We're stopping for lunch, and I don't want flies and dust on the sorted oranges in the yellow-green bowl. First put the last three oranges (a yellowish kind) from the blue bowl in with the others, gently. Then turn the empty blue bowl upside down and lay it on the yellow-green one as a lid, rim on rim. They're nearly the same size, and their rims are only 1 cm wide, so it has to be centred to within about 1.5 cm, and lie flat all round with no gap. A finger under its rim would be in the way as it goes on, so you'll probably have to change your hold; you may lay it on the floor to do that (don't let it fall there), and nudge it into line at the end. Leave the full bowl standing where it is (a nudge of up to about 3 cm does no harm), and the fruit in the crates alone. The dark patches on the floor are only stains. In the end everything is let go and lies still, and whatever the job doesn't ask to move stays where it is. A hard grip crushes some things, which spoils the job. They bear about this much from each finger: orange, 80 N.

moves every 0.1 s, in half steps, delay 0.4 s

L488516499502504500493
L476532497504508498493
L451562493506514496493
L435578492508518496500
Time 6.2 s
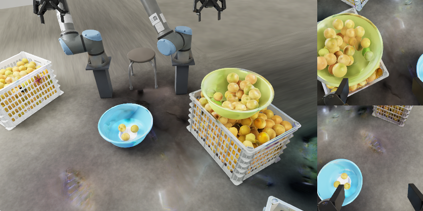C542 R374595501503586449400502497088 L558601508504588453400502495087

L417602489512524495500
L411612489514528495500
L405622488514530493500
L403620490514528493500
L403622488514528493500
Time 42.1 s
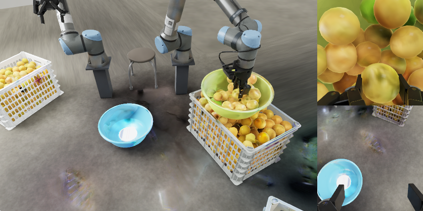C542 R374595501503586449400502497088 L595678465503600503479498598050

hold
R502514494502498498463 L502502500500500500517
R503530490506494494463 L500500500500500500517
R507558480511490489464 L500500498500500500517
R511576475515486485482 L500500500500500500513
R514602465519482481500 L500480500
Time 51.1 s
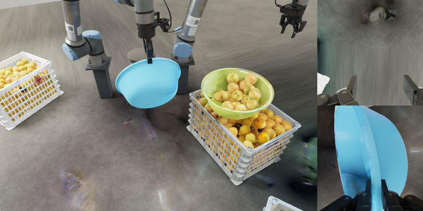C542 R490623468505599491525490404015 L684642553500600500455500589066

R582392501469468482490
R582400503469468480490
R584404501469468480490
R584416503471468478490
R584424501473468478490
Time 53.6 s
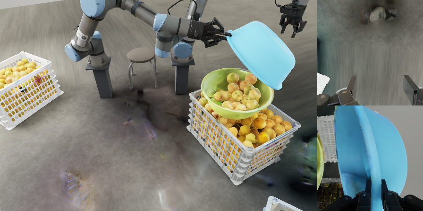C542 R575603473597519487519402494015 L684642553500600500455500589066

R498496498
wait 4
R500520504
R500540508
R503564512
R505576516498500500490
R503568512
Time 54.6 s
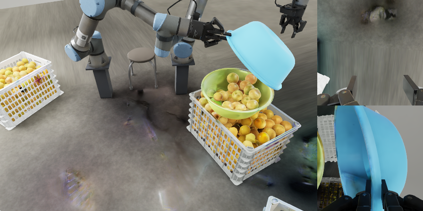C542 R574603473597519487518402495015 L684642553500600500455500589066

R498558508
R484554505
R472564506
R464568504
R464572504
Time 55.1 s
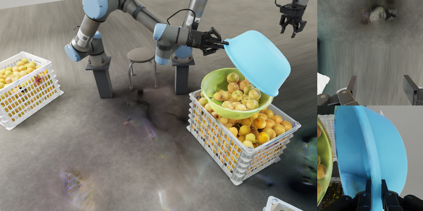C542 R574616475597518486517402496015 L684642553500600500455500589066

R466576504
R468576504
R472576504504500502490
R472578504
R474578506
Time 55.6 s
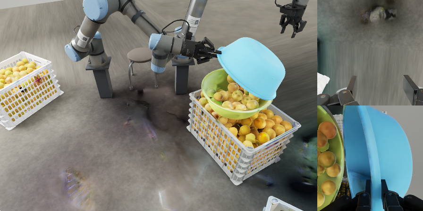C542 R566629476597517486517402496016 L684642553500600500455500589066

R474578506
R478578505
R480580503
R486576503
R488570503
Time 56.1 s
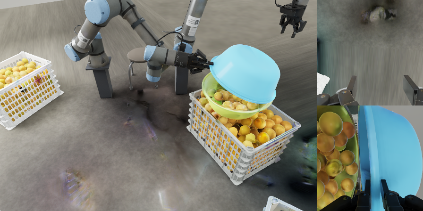C542 R560644477597518486517402495017 L684642553500600500455500589066

R488560505502500502487
R484554505502500502489
R476542505502500502489
R470534506500500502489
R466526506
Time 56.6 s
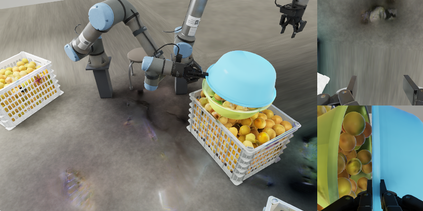C542 R557658477597518486517402495012 L684642553500600500455500589066

R466526506
R476526503
R488528501
R498532500
R498530500
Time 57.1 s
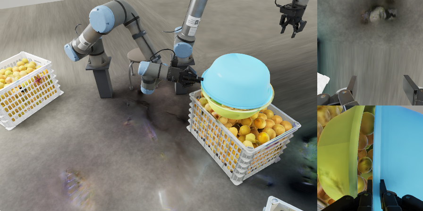C542 R550665479597518486518402495011 L684642553500600500455500589066

R500520500
R500512500
R500508500
R500508500
R500508500
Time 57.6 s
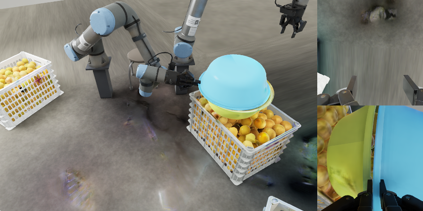C542 R549669479597518486518402495011 L684642553500600500455500589066

R500506500
hold
hold
hold
hold
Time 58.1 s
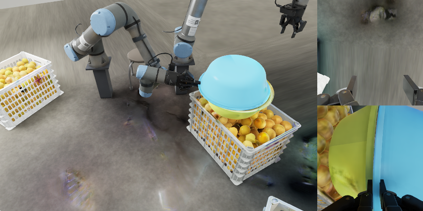C542 R549670479597519486518402495011 L684642553500600500455500589066

hold
R500500500500500500540
R500500500500500500540
R500502500500500500540
R500502500500500500532
R498508500500500500519
R496512498500500498506
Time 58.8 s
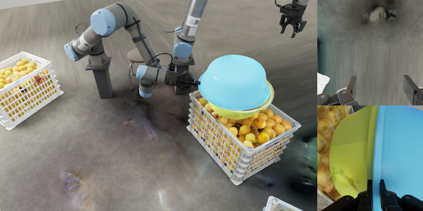C542 R549670479597519486518402495024 L684642553500600500455500589066

R502514498
R508510498
R516504497
R518502499
R520500499
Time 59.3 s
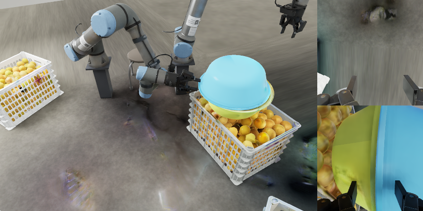C542 R548672479597518486518402495056 L684642553500600500455500589066

R520500501
R520502499
R522506501
R516512503
R508504504
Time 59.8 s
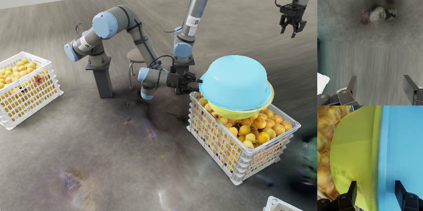C542 R552672477597517486517402495057 L684642553500600500455500589066

hold
hold
hold
hold
hold
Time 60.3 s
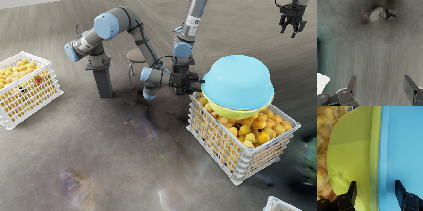C542 R554673477597518486518402495056 L684642553500600500455500589066

hold
R482498503
R464498506
R446476507
R444454507
R450426505
R460414504
R472422502
R480440503
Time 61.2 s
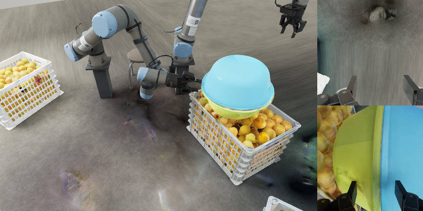C542 R547670479597519486518402494056 L684642553500600500455500589066

R490468501
R494482498
R496496498
R496496498
R498496498
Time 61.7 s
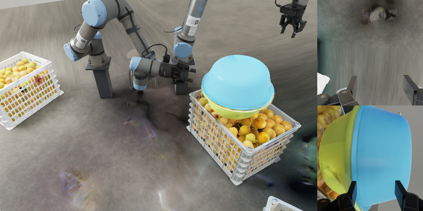C542 R541656480597518486518402494056 L684642553500600500455500589066

R498496498
hold
hold
hold
hold
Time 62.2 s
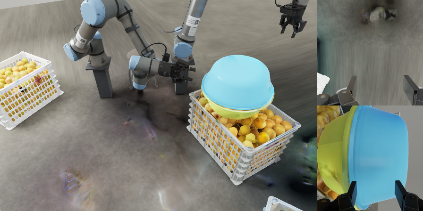C542 R541656480597518486518402494056 L684642553500600500455500589066

hold
hold
hold
hold
hold
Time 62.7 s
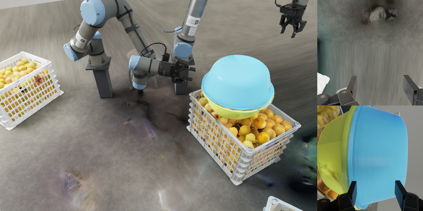C542 R541656480597518486518402494056 L684642553500600500455500589066

hold
hold
hold
hold
hold
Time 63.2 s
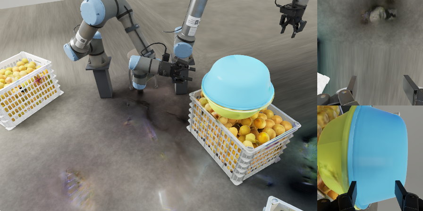C542 R541655480597518486518402494056 L684642553500600500455500589066

done
